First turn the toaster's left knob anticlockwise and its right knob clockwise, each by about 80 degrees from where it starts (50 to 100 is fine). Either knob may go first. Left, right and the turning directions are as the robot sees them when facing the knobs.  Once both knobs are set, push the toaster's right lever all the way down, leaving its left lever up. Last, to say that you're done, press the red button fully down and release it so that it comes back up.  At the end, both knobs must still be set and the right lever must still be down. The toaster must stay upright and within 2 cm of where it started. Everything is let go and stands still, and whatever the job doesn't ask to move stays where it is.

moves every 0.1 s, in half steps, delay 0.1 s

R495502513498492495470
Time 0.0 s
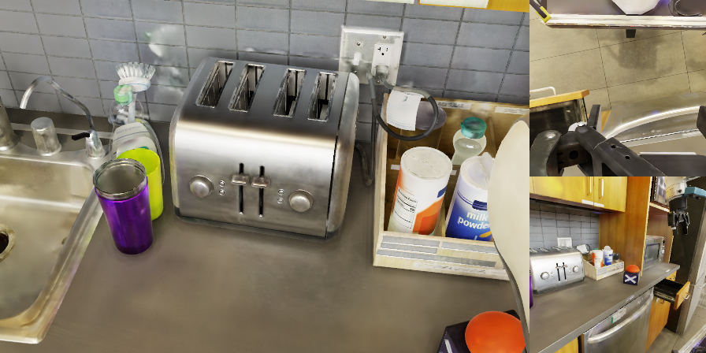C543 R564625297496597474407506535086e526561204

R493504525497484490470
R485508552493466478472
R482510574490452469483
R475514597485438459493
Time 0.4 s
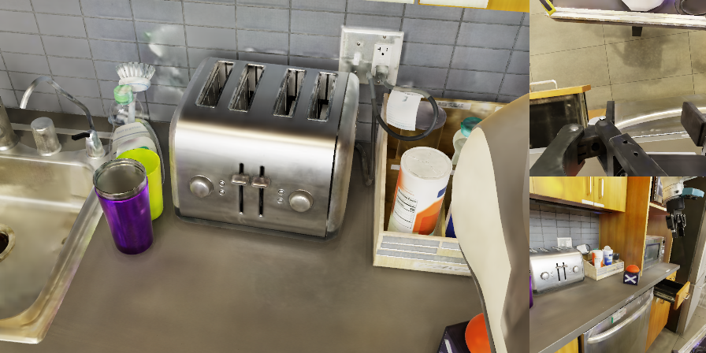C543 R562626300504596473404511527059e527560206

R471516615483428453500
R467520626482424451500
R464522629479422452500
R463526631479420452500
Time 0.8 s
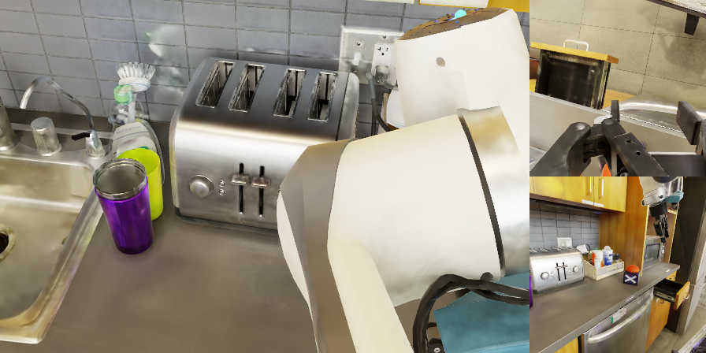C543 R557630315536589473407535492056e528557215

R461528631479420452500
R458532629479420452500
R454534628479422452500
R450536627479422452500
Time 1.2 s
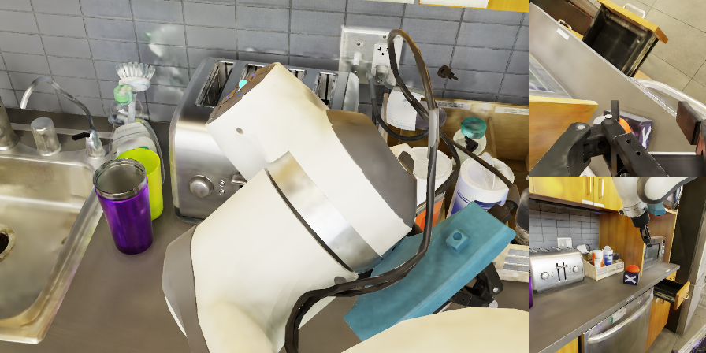C543 R551635333566574487430555454056e529555228

R448540626479422452500
R446544625479422452500
R445548623479422452500
R443554618479422452500
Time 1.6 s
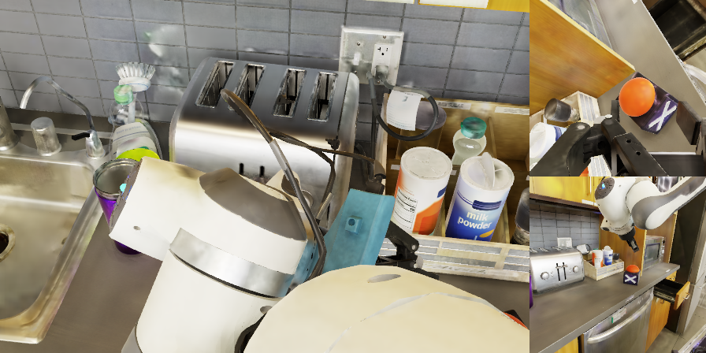C543 R543641350584553512470563428056e529556242

R442558613480422450500
R442560609480422450500
R440562606480422450500
R437564603480422450500
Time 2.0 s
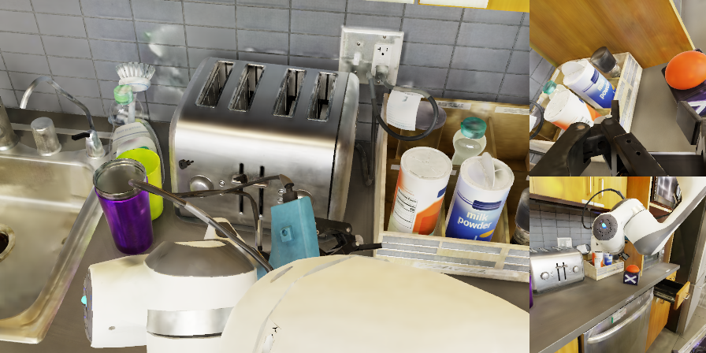C543 R535649368584533542517558420056e529558255

R436564602480424450500
R436566600478424449500
R437570598478424449500
R439572597480424448500
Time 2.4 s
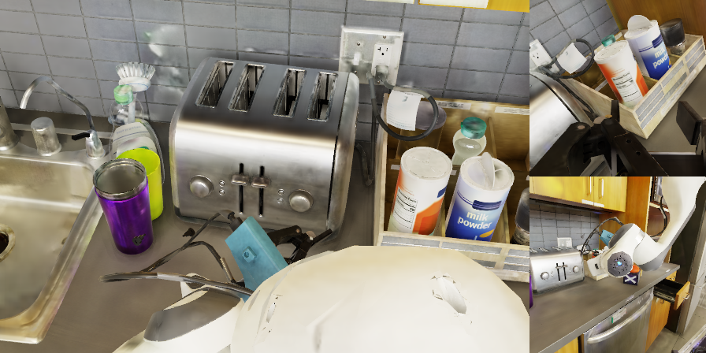C543 R525658383568518571561541432056e530562266

R442576596480424448500
R448572585481432453500
R453566577483438458500
R462550563486452467500
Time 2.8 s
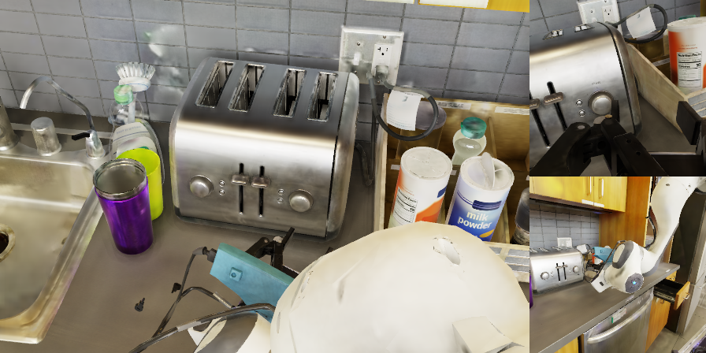C543 R516669396540511591590516459056e532567276

R470538555489462473500
R479526541492474480500
R484518533494482487500
R492512523495490492500
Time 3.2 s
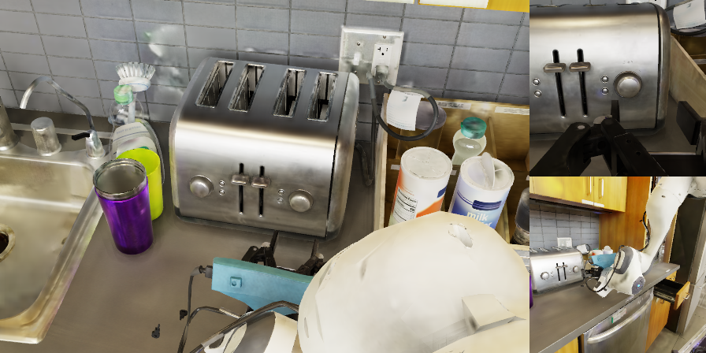C543 R512675402523511597597503477056e534570281

R496506518496494494500
R497502514497496497500
R500502513
R500502511
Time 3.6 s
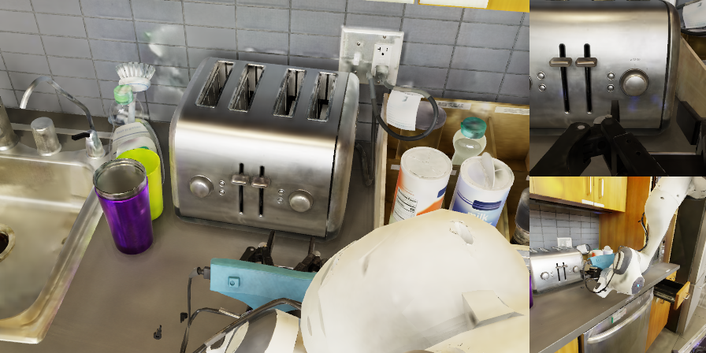C543 R511675404521512597598500479056e534571282

R500502511
R503502510
R502502507
R501502503
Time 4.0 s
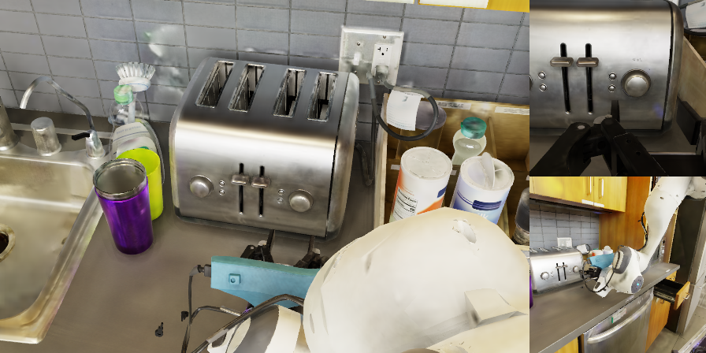C543 R511675405520512597598499480056e535571282

hold
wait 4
R502502518
R504504536
R511510564
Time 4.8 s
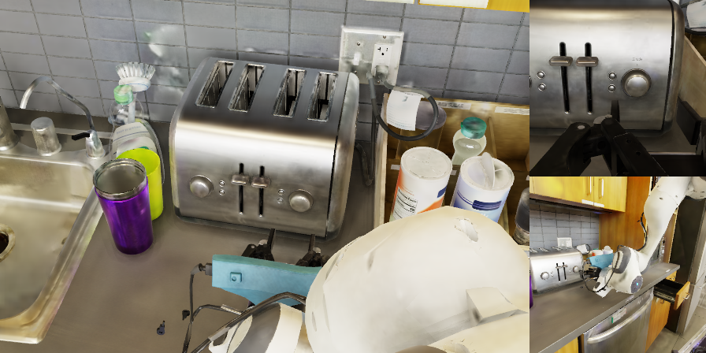C543 R511676406520513597598499480056e535572283

R516516585
R520520592
R520522592
R515522578
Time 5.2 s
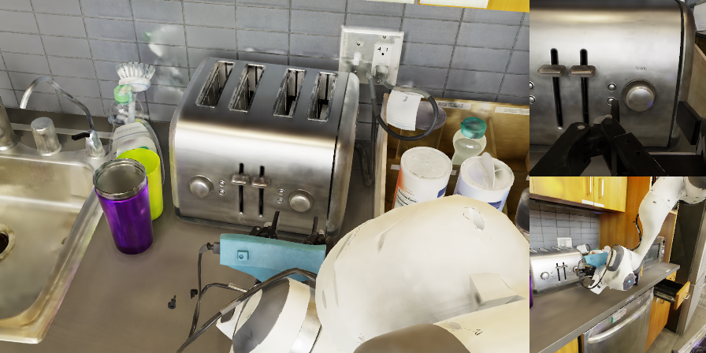C543 R513676416519512597598499480056e536576287

R507518562
R501514543
R498510529e488516515
R498506516e487508508
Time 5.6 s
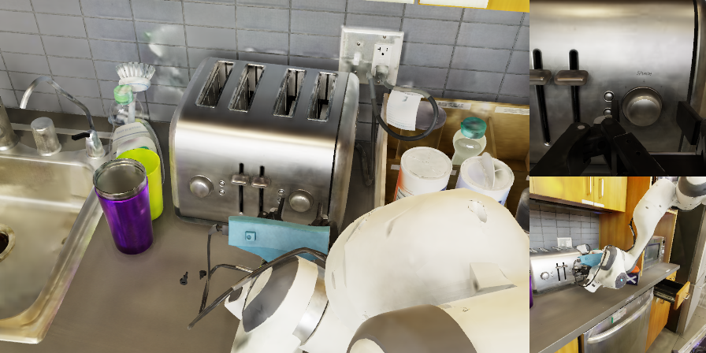C543 R515678424520513597598499480056e538580292

R497502509
R492500504
R491500501
R493502502
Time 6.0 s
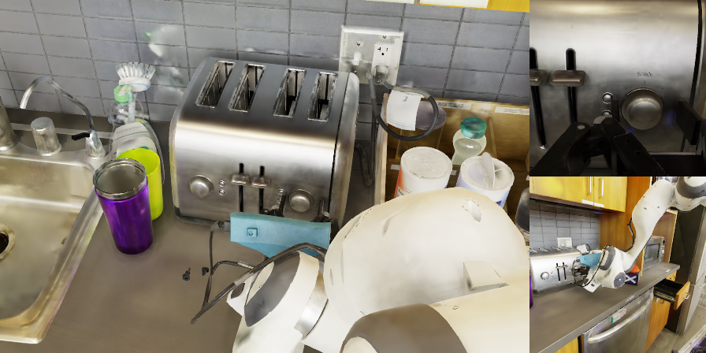C543 R516679426520513597598498480056e537581293

R496502501
hold
hold
hold
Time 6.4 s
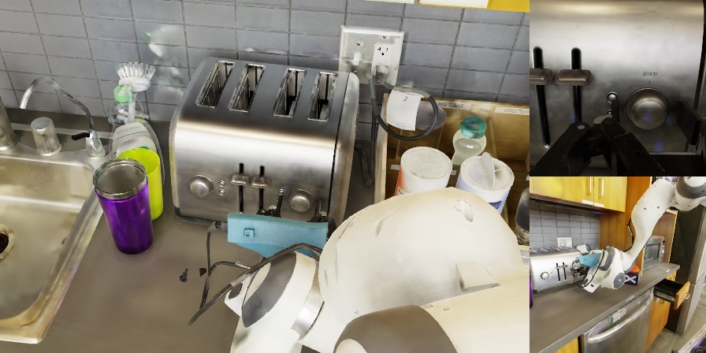C543 R515679426519513597598498481056e536581293

hold
hold
hold
hold
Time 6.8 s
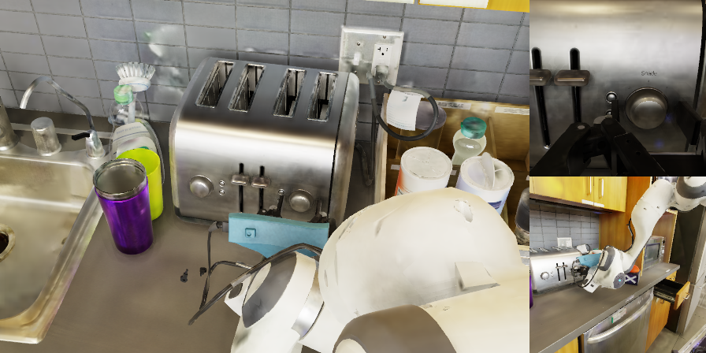C543 R515679426519513597598499481056e536582293

R500498500500500500460
R501498498500500500460
R500498500500500500460
R500498500500500500460
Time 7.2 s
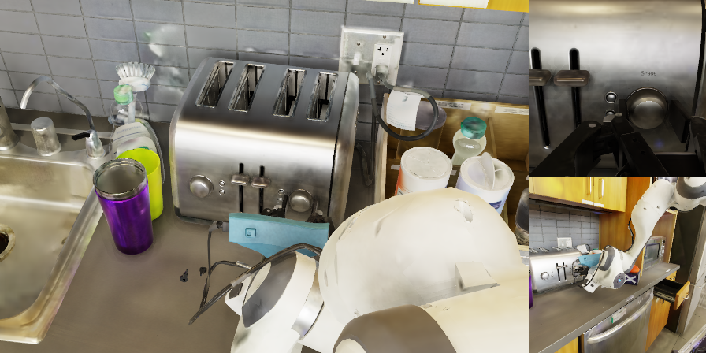C543 R515679426519513597598499480040e536582293

R500498500503502516462
R500498500506504532462
R500498500511506559462
R500498500516510578490e508500501
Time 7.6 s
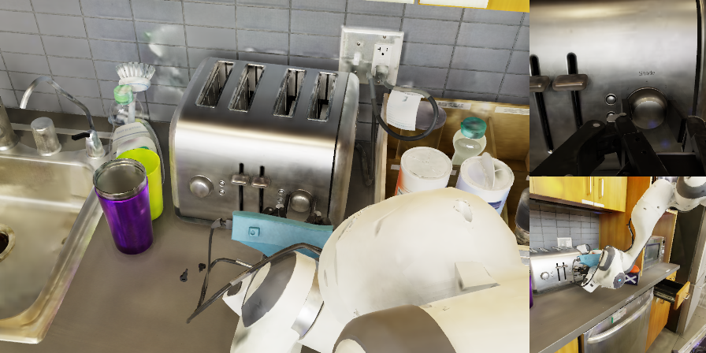C543 R515679426519513597597509479037e536582293

R498498499520512597490e512502502
R498498499523514608490
R498498499524514615490
R497498501526514618490
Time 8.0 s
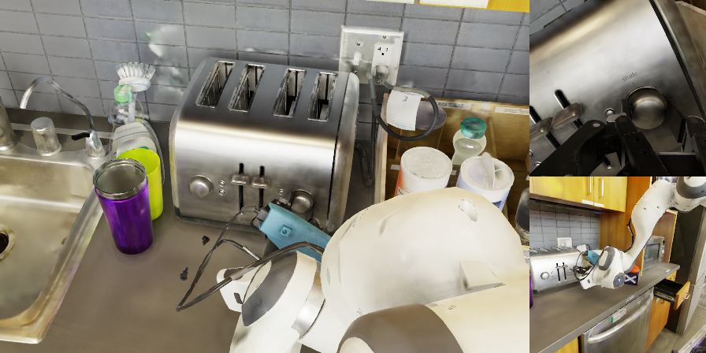C543 R515679426519513597580555477037e537582294

R497498501524514611490
R496496501524514604490
R497496501522510587490e516504504
R497496501520508569490e509504503
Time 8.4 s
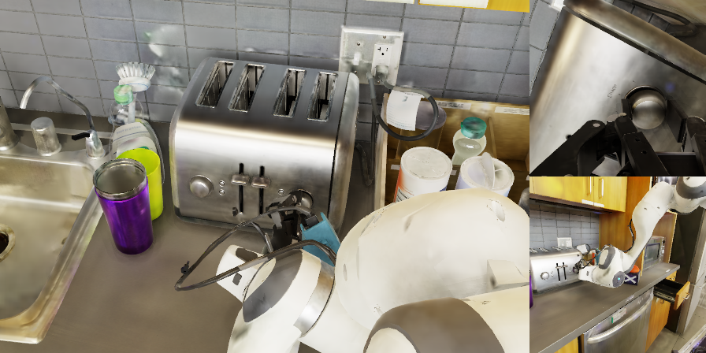C543 R515679426520514597535591479037e541582294

R497496501514504543525
R498494499509502522525
R496494494507500509525
R492492487506498502519
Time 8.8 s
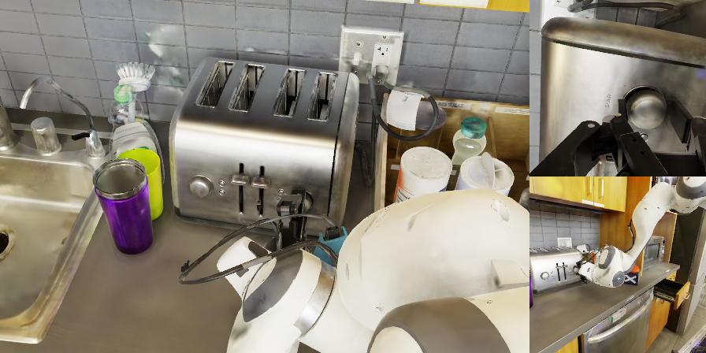C543 R515679426520514597512598483048e541582294

R473490475504498499509
R452488463
R411484464e458490491
R384482469506500496500e446496497
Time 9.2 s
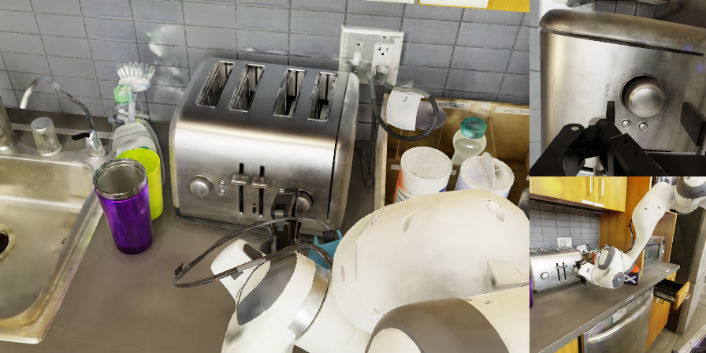C543 R511680424519515597510598483063e540582294

R359478483506500494500
R352480498505502493500
R361484520503502492500
R372492537503504492500
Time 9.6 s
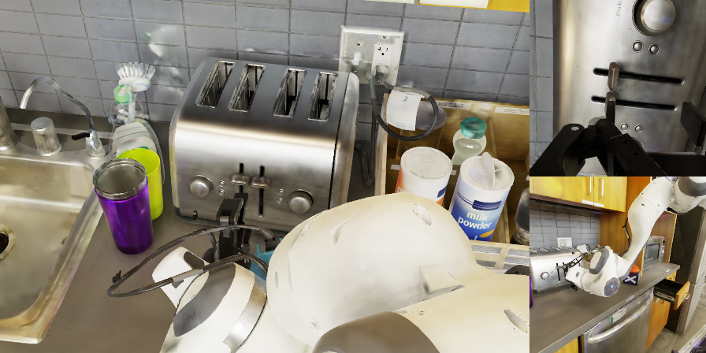C543 R489678421517514598509598485063e531583295

R406502553503504492500
R436508564501504492500
R473512563501504492500
R495512560500504494500
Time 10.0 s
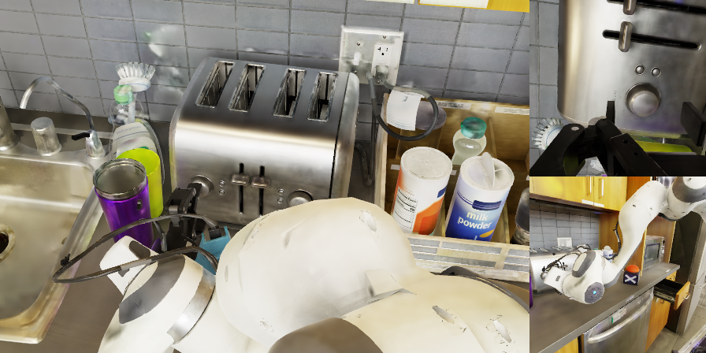C543 R473677427517513598509599485063e525590299

R504510548500504494500
R505506540500502494500
R504502531498500493500
R502500524498500493500
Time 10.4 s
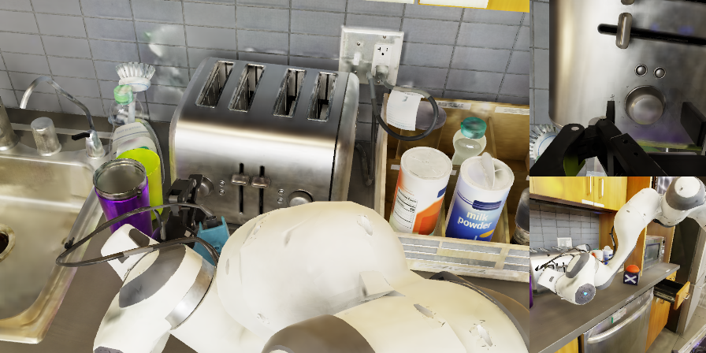C543 R474678433519512597509599486062e524595302

R503500516498498493500
R502500511498498493500
R502500507498498493500
R504500506500498494500
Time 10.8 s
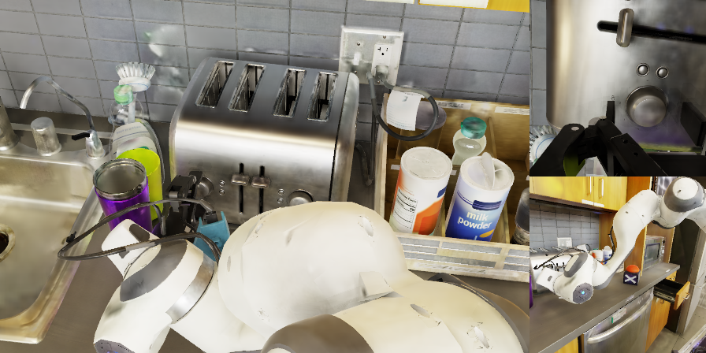C543 R473678434519513597509599485062e524596303

R504498506500500494500
R504498506500500494500
R503498503
hold
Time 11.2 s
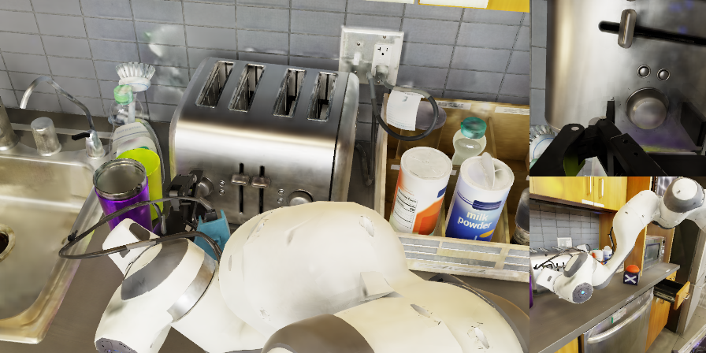C543 R474678435520513597511598485062e524597303

hold
hold
hold
hold
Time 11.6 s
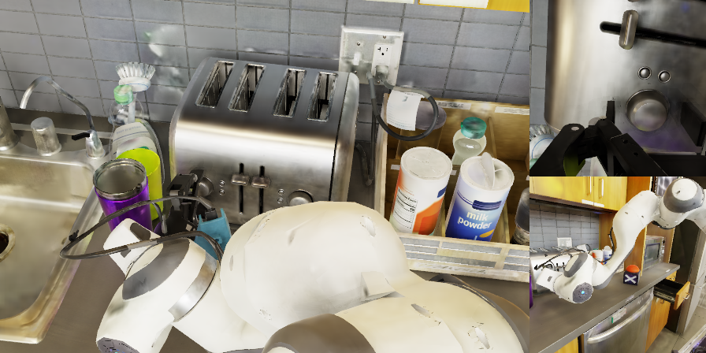C543 R474678435519512597512598485062e525597303

hold
hold
hold
hold
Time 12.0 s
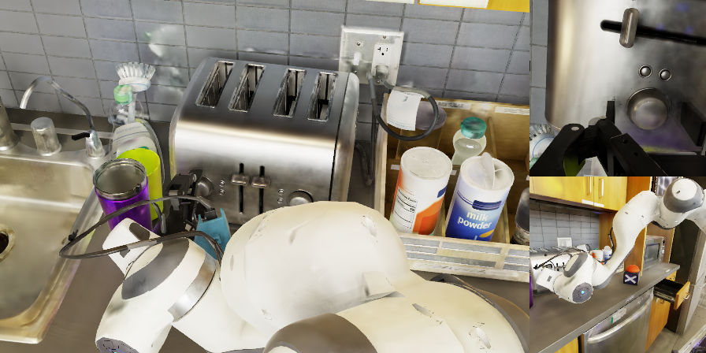C543 R474678435519513597512598485062e525597303

R500502500500500500460
R500502500500498500460
R500502500500498500460
R500502500500500500460
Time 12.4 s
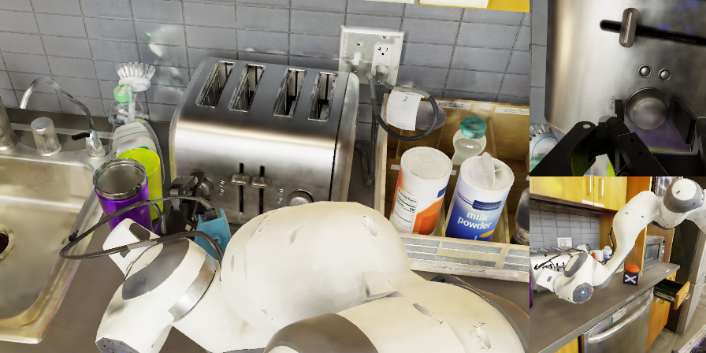C543 R474678435519512597512598485044e525597303

R500500500497498484461
R500498500494496468462
R500498500489492441462
R500498500486490421462
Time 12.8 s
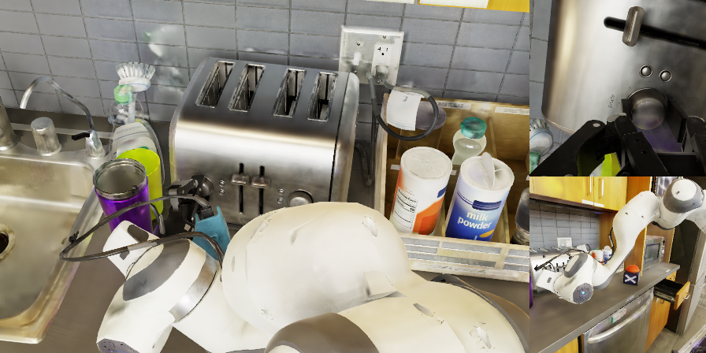C543 R474679435519512597521596484037e525597303

R500498500482488402490
R500498500477486392490
R500498500475486387490
R500498500474486384490
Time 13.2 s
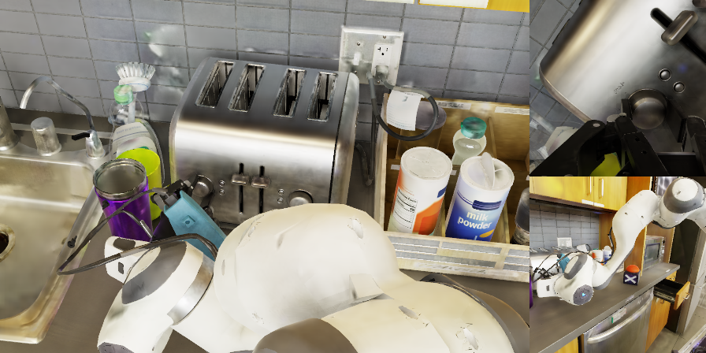C543 R474679435519511598565573479037e522597303

R500498500474486391490
R502498501475488398490
R502498501477490415490
R502498501482492432490
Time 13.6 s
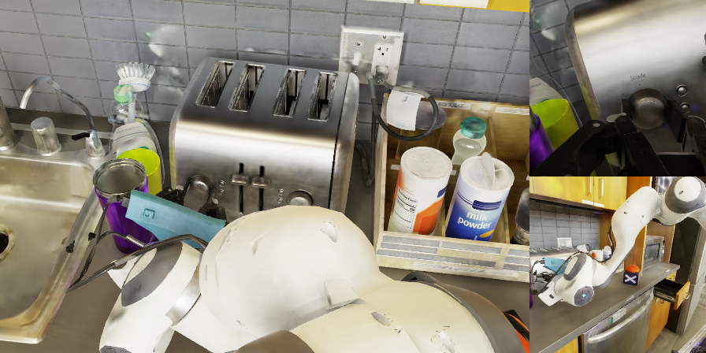C543 R474678435518510598595524480037e519596301

R503498499487496459514
R503498499490498480512
R503498492492500493512
R500496487492502497507
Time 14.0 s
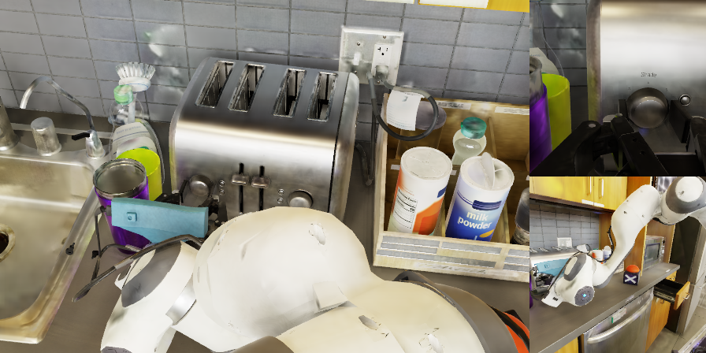C543 R474679435518511598598500482046e517595300

R505488468491502501500
R510482448489504502500
R536472434483504505460
R561462424482504504460
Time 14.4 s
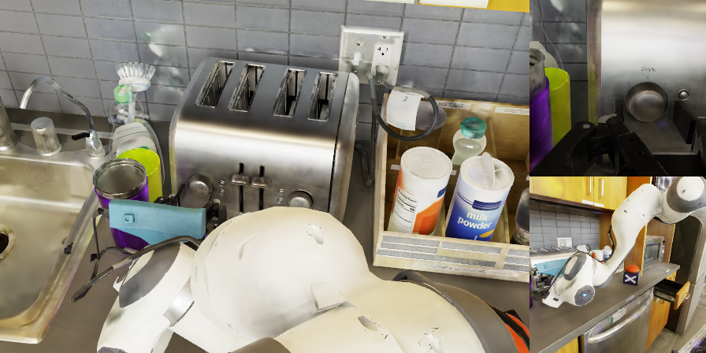C543 R474679433519513597598499481048e517593299

R578458432482502504460
R589460441482504504463
R579468452485504505473
R562476458488504504483
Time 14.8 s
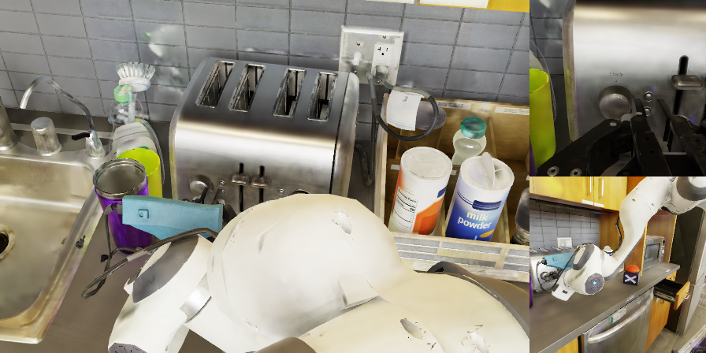C543 R481675428519520596598498481011e521585294

R538486465492502504493
R523490470494502504500
R515494476494502504500
R514492479496502505500
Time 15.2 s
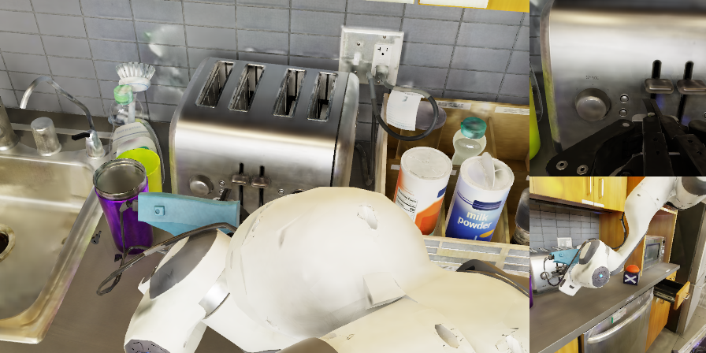C543 R486674425520522596598498481000e523581292

R513492481496504505500
R513490481496504505500
R512490485496502505500
R507490488
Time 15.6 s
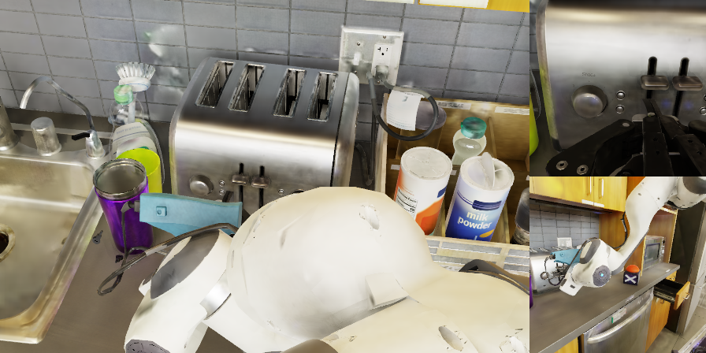C543 R487674424520524595598498480000e524580291

R503494492
R499498496
R496504499
R497504501
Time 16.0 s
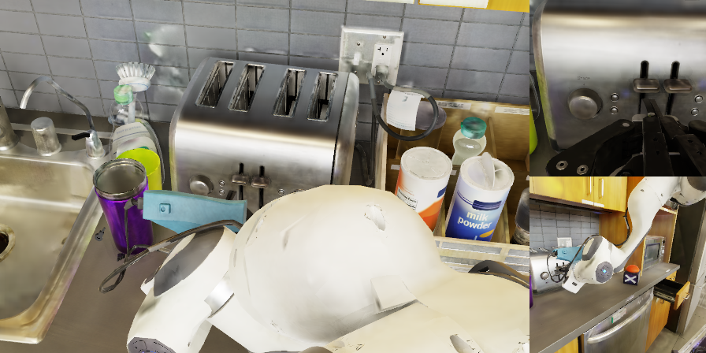C543 R488672422520525595598499480000e524578289

R499504504
R500502506
R500502506
R498502506
R498502506
R498502506
R498502506
R508488507497500501500
R518474509493500502500
R534454517484500503500
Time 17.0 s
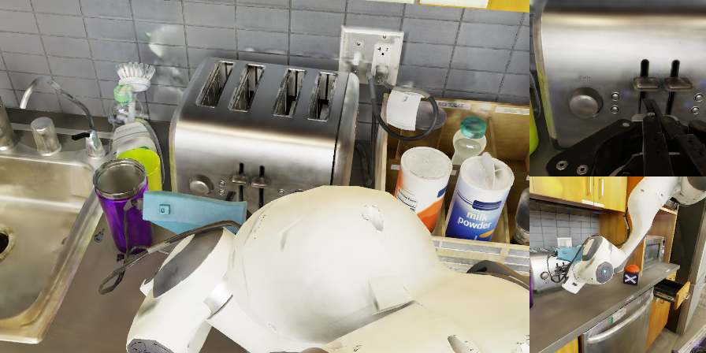C543 R488672422520525595598500479000e524578288

R549436522478500503500
R560436534478500501500
R564444542481498500500
R548480537487498500500
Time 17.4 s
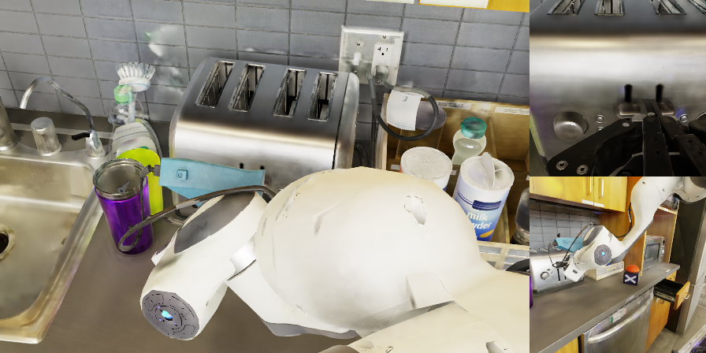C543 R494665426520534592598501478000e527576287

R530514528490496498500
R512544515494496498500
R498562506495496496500
R493574502497496497500
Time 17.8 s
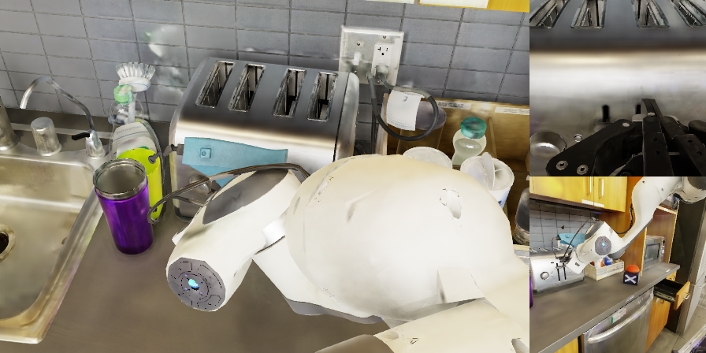C543 R500665429520537590597501478000e530576287

R493580502
R493584502
R492594499
R492592497
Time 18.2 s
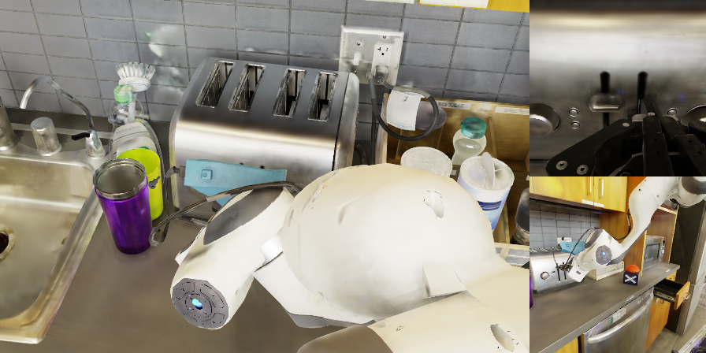C543 R500675429520538590598500479000e529579291

R492586497
R494570500
R493556502
R495538502
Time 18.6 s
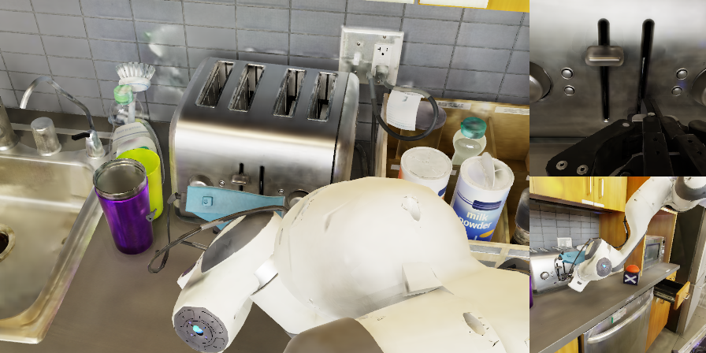C543 R499686427520538590598500478000e528583294

R494526504
R495514492497502501500
R492502480497504501500
R498476453492512504500
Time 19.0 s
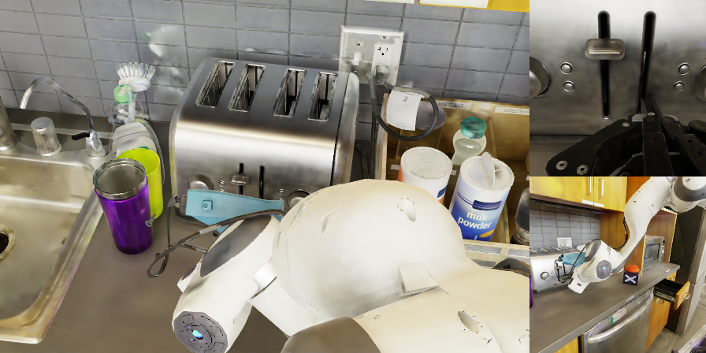C543 R499686428520538590598500478000e528584295

R505452427489518507500
R529422391485524507500
R552396368483528507500
R583390351481530506500
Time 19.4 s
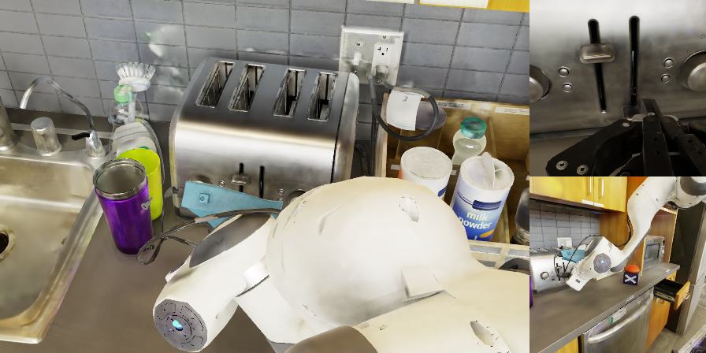C543 R500682421527544586595505468000e528579289

R604394342479530505500
R623410340476530506500
R634424340476530506500
R641438345476530508500
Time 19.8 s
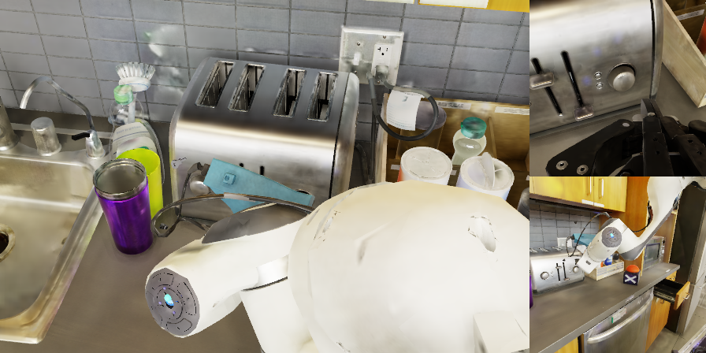C543 R513668403538554575587507451000e531565271

R643446350478530509500
R647454353478530509500
R647460357478530509500
R648470360478528509500
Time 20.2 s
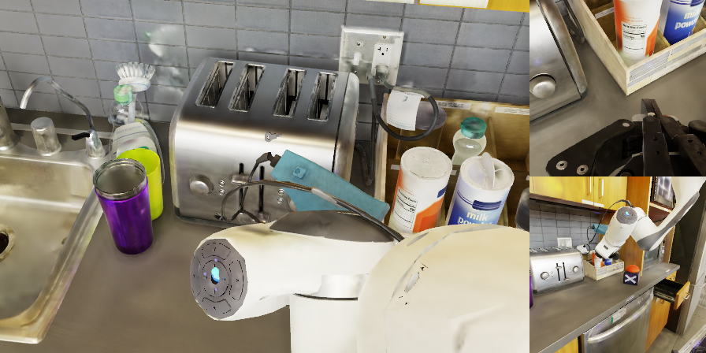C543 R534661385547564561576506435000e535557253

R647476364478528509500
R634486376480524510500
R618492390482520508500
R590498409485514505500
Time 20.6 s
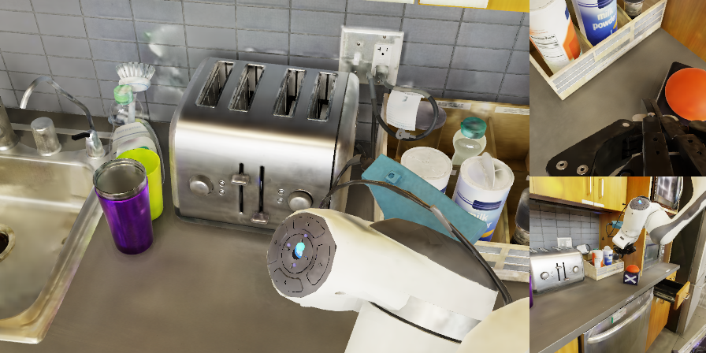C543 R555658369552572545563504422000e536555238

R570502425488510504500
R546504444490506503500
R532502458491504501500
R521500471494500498500
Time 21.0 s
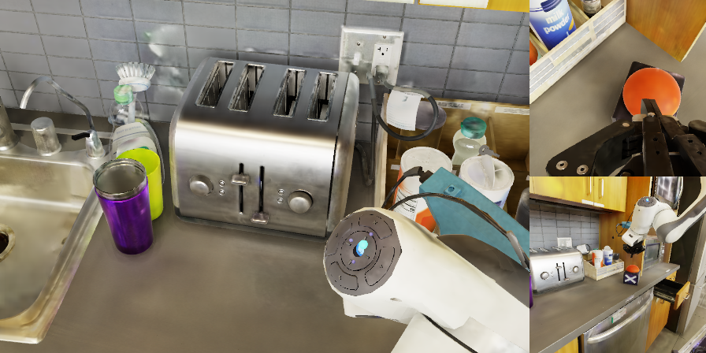C543 R566658360552576538556502417000e537555232

R514498478495498496500
R511496481495496496500
R509494482495496496500
R510494484495496496500
